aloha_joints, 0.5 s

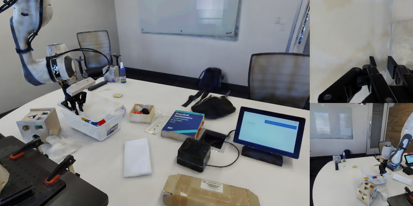R joints 4 28 11 -137 -37 170 -39, 472 170 163, 11 0 -99, -99 6 -11, 25. Camera -61 -625 642, 76 47 -45, 52 -86 -3
[0.068, 0.497, 0.186, -2.394, -0.639, 2.963, -0.681, 0.29]

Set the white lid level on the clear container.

[0.161, 0.562, 0.090, -2.364, -0.698, 3.023, -0.628, 0.00]
